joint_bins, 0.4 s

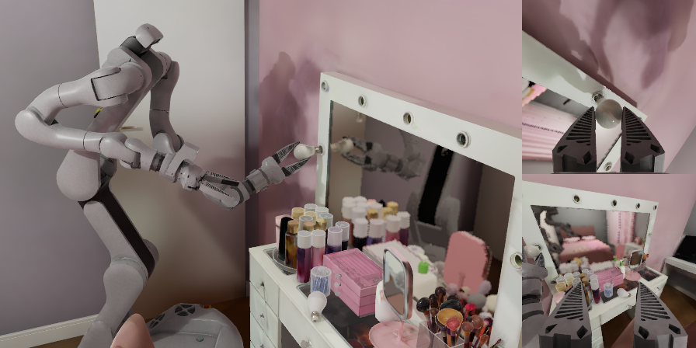R joints -127 3 7 -163 6 -17 7, 341 -244 370, 93 4 -37, 3 -100 -3, 119. L joints 53 -18 26 -67 -124 -27 -75, 545 139 385, 76 51 40, -60 32 73, 63. Camera 591 -1830 1013, -10 93 -34, 99 10 0

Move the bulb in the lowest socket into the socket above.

128 128 128 128 128 128 128 252 124 124 126 130 126 125 128 123
